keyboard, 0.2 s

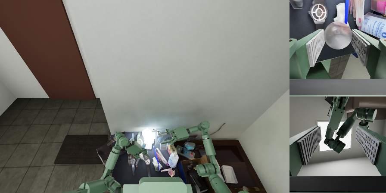R 145 974 501, -96 11 -26, 26 0 -96, 57. L 30 1156 428, 59 80 -15, 81 -56 21, 43. Camera 1280, 1 71 71, 100 -2 0

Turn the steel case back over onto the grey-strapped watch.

L> d7 f17 s8 k1 e1 j4 x2
